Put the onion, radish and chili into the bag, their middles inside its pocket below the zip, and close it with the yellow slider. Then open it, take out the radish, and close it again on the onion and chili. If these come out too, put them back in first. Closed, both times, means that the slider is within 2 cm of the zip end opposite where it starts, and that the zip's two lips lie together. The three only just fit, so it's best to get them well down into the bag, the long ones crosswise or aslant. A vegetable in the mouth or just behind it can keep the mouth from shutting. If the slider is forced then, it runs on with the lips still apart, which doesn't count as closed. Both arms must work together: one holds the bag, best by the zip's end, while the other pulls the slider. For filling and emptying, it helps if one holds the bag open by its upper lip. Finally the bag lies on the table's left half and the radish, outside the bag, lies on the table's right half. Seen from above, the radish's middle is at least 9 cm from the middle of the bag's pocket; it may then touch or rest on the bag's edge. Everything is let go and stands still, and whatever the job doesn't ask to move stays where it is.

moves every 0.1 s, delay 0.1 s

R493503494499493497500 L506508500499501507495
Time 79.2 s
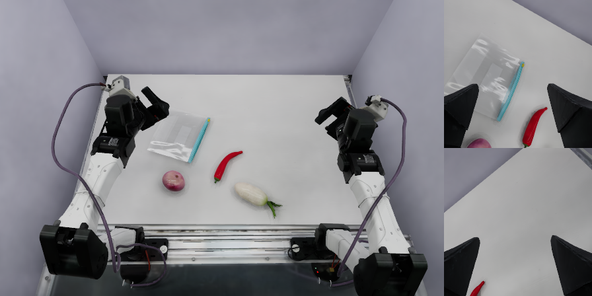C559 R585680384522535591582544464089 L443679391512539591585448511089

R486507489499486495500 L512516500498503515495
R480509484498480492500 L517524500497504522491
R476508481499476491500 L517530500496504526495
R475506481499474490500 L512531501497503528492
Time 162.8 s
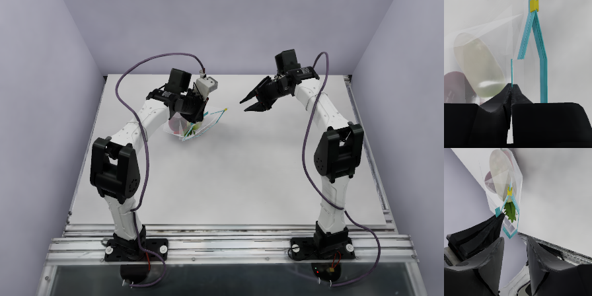C559 R515695407436572525554566448029 L479707402549575545572494431001

L504484494507500501500
L502483495506500500500
L501482497505500499500
L500482498505500499500
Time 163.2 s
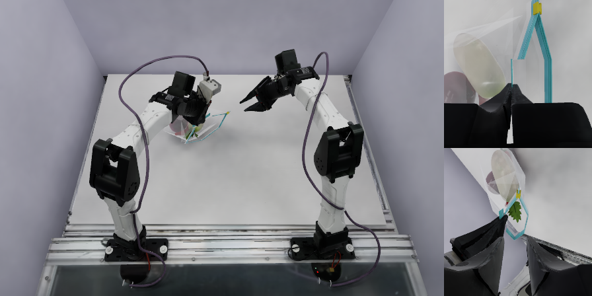C559 R515695407436572525554566448029 L480707401548575546572497431001

L500483498504500499500
L500483498504500498500
L501484497504500498500
L501489498
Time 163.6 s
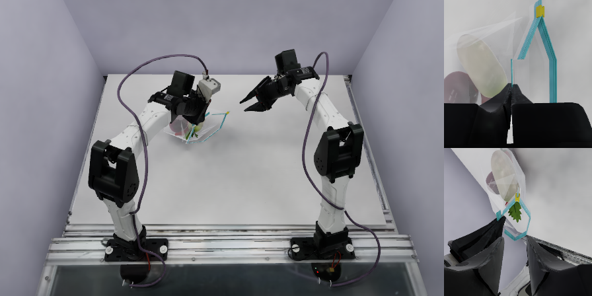C559 R515695407436572525554566448029 L480705401548573548572499431001

L502495499
L502501500
L502504500
L501504500
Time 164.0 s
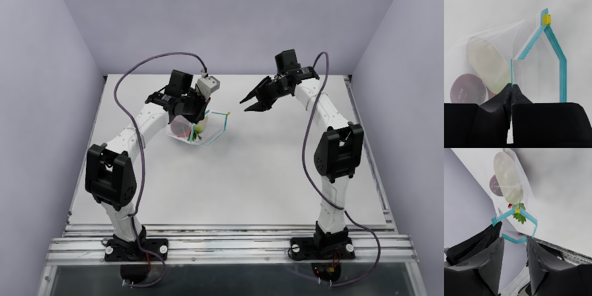C559 R515695407436572525554566448029 L480702400549572550572499431001

L501504501
L500504501
L500504501
L500504500
L500504500
L500504500
L500503500
L500503500
R502508493506497501490 L502508504501496503500
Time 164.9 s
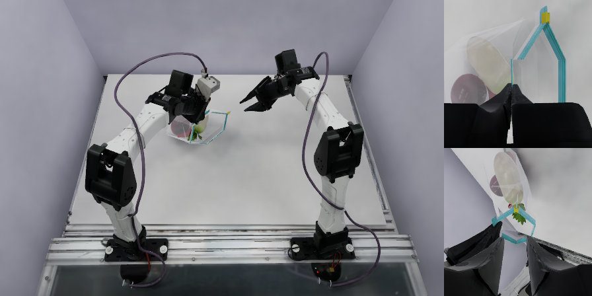C559 R515695407436572525554566448029 L480702400549571550572499431001

R504515486512493502490 L505514508502492505500
R505519480518490503487 L506518512504488507500
R504502482527487505494 L506519515505485508500
R502487488535486508491 L503517517507483509500
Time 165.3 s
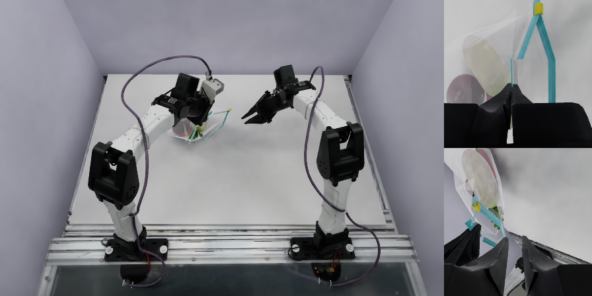C559 R517709399436574520557564449017 L483706401544573553575503434001

R501484491538485508494 L500515518508482509500
R501489491537486509493 L500516516508484509500
R500495492535486508500 L500517513508485509500
R497499494533488509493 L501519509507488509500
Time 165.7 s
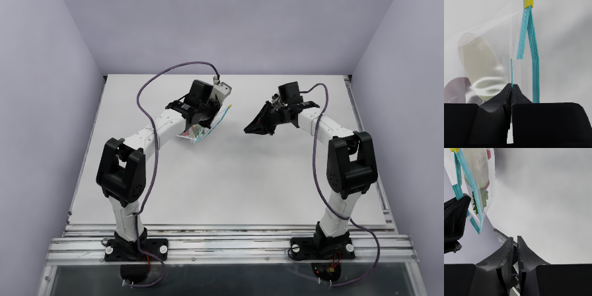C559 R518714391428563528558577475003 L487712404530572562582513444001

R493499495532490510500 L502521505507491509500
R488497498530493512500 L502520503507493509500
R485493500527495512500 L502517502507494508500
R484488504525496512500 L501513503506495507500
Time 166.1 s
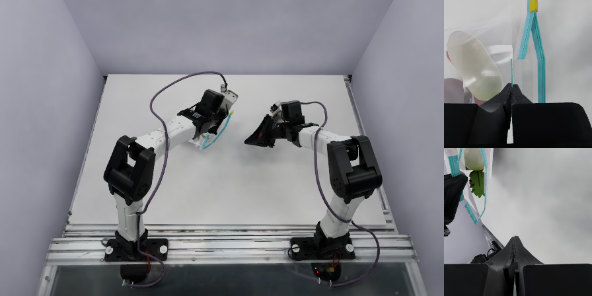C559 R518723386422553533554584491000 L489720403522572566583522448001

R485481507520497510500 L498505505506495505499
R486483506517498509500 L496500506505496503500
R488488505513499508500 L494497506504496502500
R489495501510499507500 L494497505503497502500
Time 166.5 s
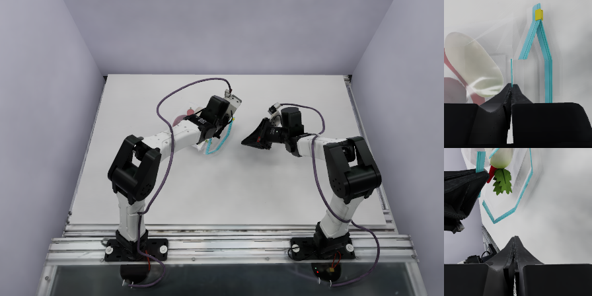C559 R515721387418543538548588504000 L490722403520571568583525450001

R489498500508499506500 L494497504502497502499
R490498500508499505500 L495498503502497502500
R491497501508499505500 L495498503501498502500
R491497501508499505500 L496499502
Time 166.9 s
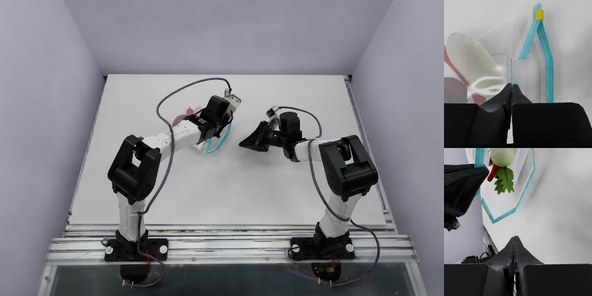C559 R513724386417539540545589507000 L490721404518570569583527451001

R492496501507499505500 L498499501
R494494501506500504500
R495491502505500503500
R496490502505500502500
